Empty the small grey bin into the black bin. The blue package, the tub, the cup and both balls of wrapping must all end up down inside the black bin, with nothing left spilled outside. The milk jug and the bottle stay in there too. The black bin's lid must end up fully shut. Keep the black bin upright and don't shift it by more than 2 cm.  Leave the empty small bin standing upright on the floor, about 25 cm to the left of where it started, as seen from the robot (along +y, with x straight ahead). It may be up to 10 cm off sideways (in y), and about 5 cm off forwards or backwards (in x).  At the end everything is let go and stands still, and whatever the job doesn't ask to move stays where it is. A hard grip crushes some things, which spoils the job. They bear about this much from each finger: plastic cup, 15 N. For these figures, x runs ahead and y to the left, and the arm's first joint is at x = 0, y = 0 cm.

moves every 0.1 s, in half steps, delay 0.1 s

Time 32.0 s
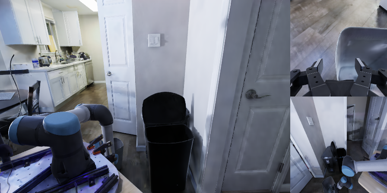C519 R376729531466574559579488561060

R505480494
R502488496
R502494498
hold
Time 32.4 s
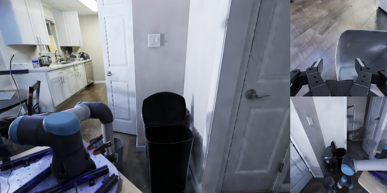C519 R376726530466574559579488561060

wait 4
R502498504
R507494515496506502500
R515484532491512505500
R525474553485520509500
R539458574481528512500
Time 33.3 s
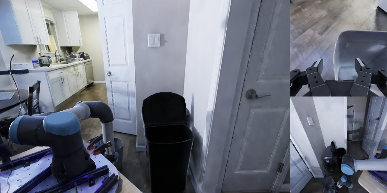C519 R377725532467574558580489559060

R551442595474536516500
R564426612470544519500
R575408625466550523500
R584388632461558527500
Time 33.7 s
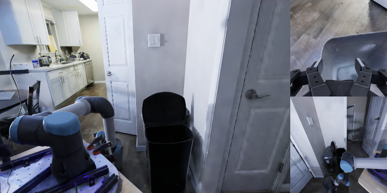C519 R383719542470578555588500548060

R594368635457564528500
R602346634455570528500
R608326629453576528500
R613306619451582528500
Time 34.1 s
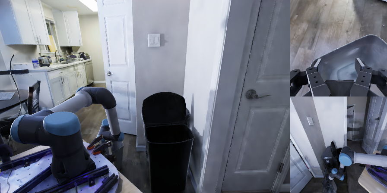C519 R393704558474584548596516523060

R617286605449586527500
R591330575462566521500
R591318561462568519500
R592304545462570519500
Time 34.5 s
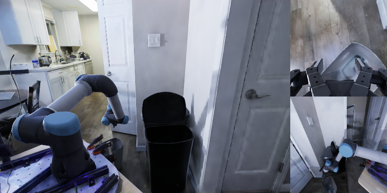C519 R406681571479590539595528487060

R599278533458578518500
R603254518456584518500
R579304509465566513500
R577296493465568511500
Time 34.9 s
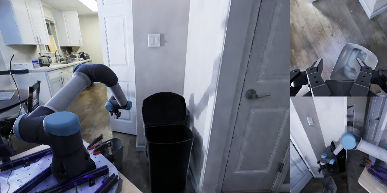C519 R418656576482594529584530455060

R572290479465570511500
R574272463463574509500
R573258447461578508500
R555312453471560505500
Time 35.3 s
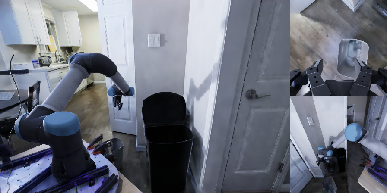C519 R426635574484596521568526432060

R549316444472558503500
R544322436474556504500
R541318427474556502500
R537320423474556502500
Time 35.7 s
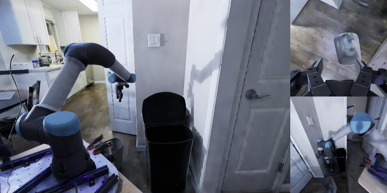C519 R433608567486598511544516412060

R531334423476552500500
R527356428478544500500
R520384440482536500500
R514416455488526499500
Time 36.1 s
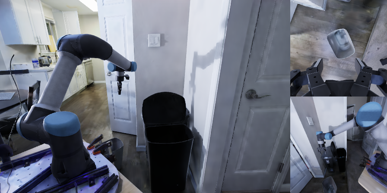C519 R437590559487599504526508404060

R509446471492516499500
R505468484496510500500
R503482492
R502490496
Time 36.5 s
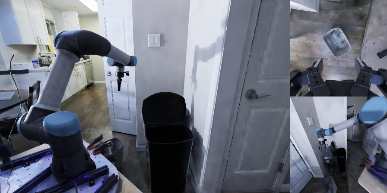C519 R438581554488599501516503401060

R502494500
R502496500
hold
hold
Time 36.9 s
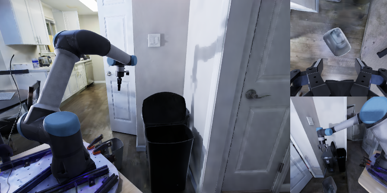C519 R438580553488599501515502401060

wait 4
R535502509500500498500
R628502528501500494500
R757508542501502488500
R739510538501502490500
R835518527499504486500
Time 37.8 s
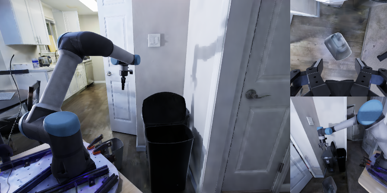C519 R452579556490599501514503401060

R760520512499504490500
R824526490497504488500
R748524485497504492500
R776528466495504489500
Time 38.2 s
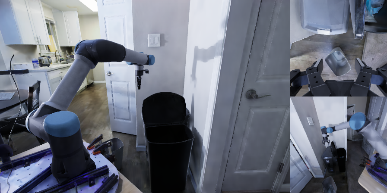C519 R483579559495600502513503401060

R704526469497502494500
R680526465497502494500
R619522473
R574520481
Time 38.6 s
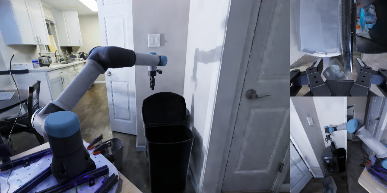C519 R514581555499600501511501401060

R541518488
R519516494
R508516497
R504514498
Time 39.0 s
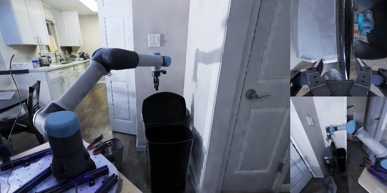C519 R521581554500600501511501401060

R500514500
R500510500
R498506500
hold
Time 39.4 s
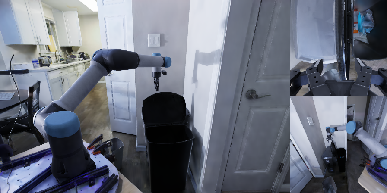C519 R522583553500600500511500401060

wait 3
R500510498
R500522496
R500532496
R503540494
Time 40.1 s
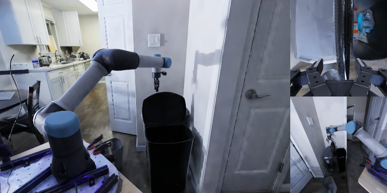C519 R522584553500600500511500401060

R503532494
R503532490
R503534484
R504536478
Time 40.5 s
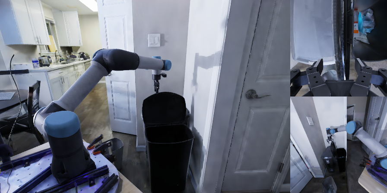C519 R522588553500600500511500401060

R504536476
R505526470504500500500
R507516465506500501500
R508508459508500501500
